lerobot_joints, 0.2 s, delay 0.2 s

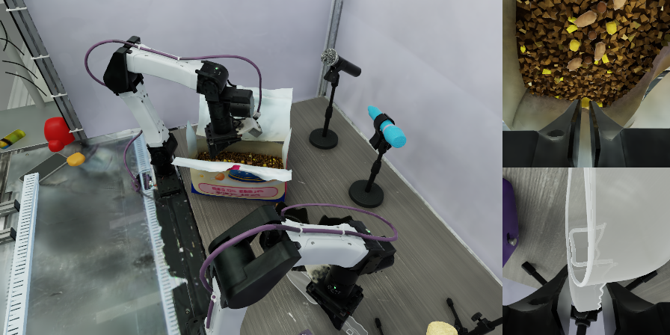R joints 1 100 68 -65 4 -114, 291 -335 64, -13 -6 -99, 89 44 -14, 28. L joints -32 75 64 -75 -2 -25, 155 198 150, 7 0 -100, -12 -99 -1, 7. Camera 8 -529 843, 24 65 -72, 94 -34 0
{"right_j1.pos": 1.5, "right_j2.pos": 100.2, "right_j3.pos": 67.5, "right_j4.pos": -64.8, "right_j5.pos": 3.5, "right_j6.pos": -114.2, "right_grip.pos": 32, "left_j1.pos": -31.8, "left_j2.pos": 74.9, "left_j3.pos": 64.0, "left_j4.pos": -75.4, "left_j5.pos": -2.5, "left_j6.pos": -24.9, "left_grip.pos": 8}

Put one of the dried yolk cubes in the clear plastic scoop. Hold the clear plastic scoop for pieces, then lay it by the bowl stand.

{"right_j1.pos": 2.2, "right_j2.pos": 98.6, "right_j3.pos": 68.4, "right_j4.pos": -67.6, "right_j5.pos": 1.1, "right_j6.pos": -110.2, "right_grip.pos": 0, "left_j1.pos": -32.1, "left_j2.pos": 73.9, "left_j3.pos": 65.7, "left_j4.pos": -76.2, "left_j5.pos": -2.3, "left_j6.pos": -23.3, "left_grip.pos": 0}
